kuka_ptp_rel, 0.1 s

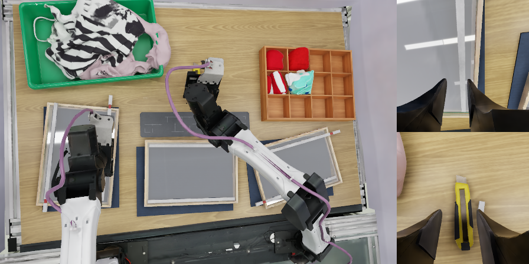R joints 42 140 112 -10 36 26, 518 47 48, 85 -1 -52, -2 -100 -1, 48. L joints 5 85 54 -41 3 10, 278 327 59, 30 -2 -95, -8 -100 -1, 26. Camera 304 199 864, 7 -18 -98, -2 -98 18

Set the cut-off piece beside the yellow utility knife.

R: PTP_REL {A1 0.04, A2 0.03, A3 -0.85, A4 1.14, A5 -0.11, A6 -0.38}
L: PTP_REL {A1 -0.01, A2 0.38, A3 -0.58, A4 1.01, A5 0.00, A6 -0.01}
L: GRIP(27.2)
